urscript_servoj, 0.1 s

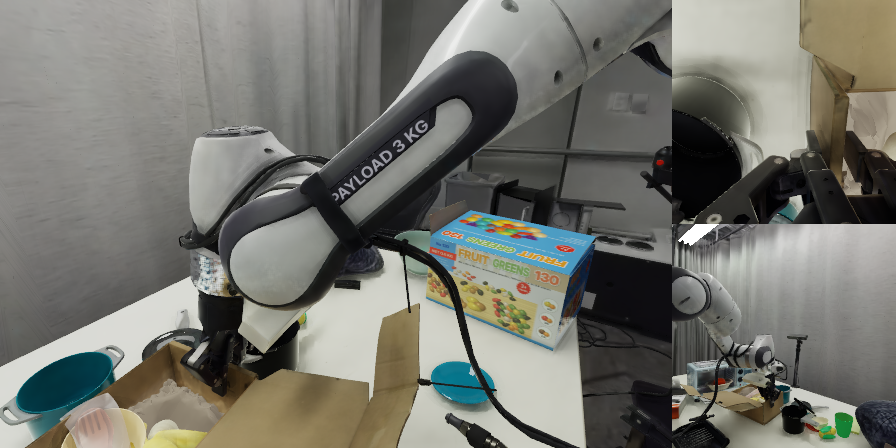R joints 10 40 7 -90 -10 140 15, 718 197 87, 17 2 -99, -13 99 0, 24. Camera 372 448 452, 51 -80 -32, -84 -54 -1
servoj([0.1722, 0.6967, 0.1184, -1.5722, -0.1708, 2.4434, 0.2618])
rq_move(184)

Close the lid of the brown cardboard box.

servoj([0.1221, 0.6132, 0.1605, -1.5865, -0.1117, 2.3702, 0.2043])
